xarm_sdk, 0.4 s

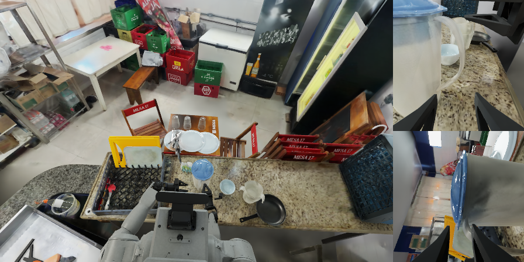R 439 -112 252, 98 20 -3, 0 -11 -99, 26. L 447 20 175, 9 -97 -20, -99 -10 5, 44. Camera -52 -39 1439, 64 1 -77, 5 -100 3
right.set_servo_cartesian([439.5, -111.9, 252.3, -91.5, -6.3, -78.2])
right.set_gripper_position(245)
left.set_servo_cartesian([447.4, 20.3, 174.7, 166.7, -78.0, -71.0])
left.set_gripper_position(419)

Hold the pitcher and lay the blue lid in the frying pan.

right.set_servo_cartesian([441.5, -112.7, 252.5, -90.0, -0.2, -80.1])
right.set_gripper_position(243)
left.set_servo_cartesian([458.9, -12.9, 172.5, 175.5, -79.6, -94.1])
left.set_gripper_position(423)
